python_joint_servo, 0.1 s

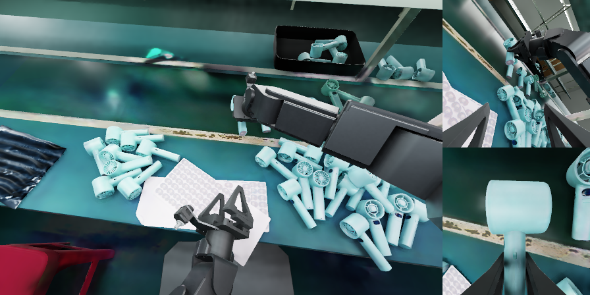R joints -49 16 73 -76 -77 -48 42, 633 -39 122, 38 21 -90, 6 -98 -21, 22. L joints -24 -10 -48 116 51 29 23, 349 7 190, 96 -22 -18, 1 -61 79, 65. Torso joints 39. Base. Camera 217 26 636, 50 0 -87, 0 -100 0
right.servo_j([-0.847, 0.276, 1.282, -1.320, -1.349, -0.843, 0.738])
right.gripper.move(0.022)
left.servo_j([-0.420, -0.182, -0.837, 2.020, 0.894, 0.504, 0.405])
left.gripper.move(0.065)
torso.move(0.039)
base.move(0.000, 0.000, 0.000)

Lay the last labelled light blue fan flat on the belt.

right.servo_j([-0.876, 0.240, 1.321, -1.194, -1.310, -0.742, 0.749])
right.gripper.move(0.000)
left.servo_j([-0.423, -0.182, -0.836, 2.022, 0.894, 0.504, 0.405])
left.gripper.move(0.066)
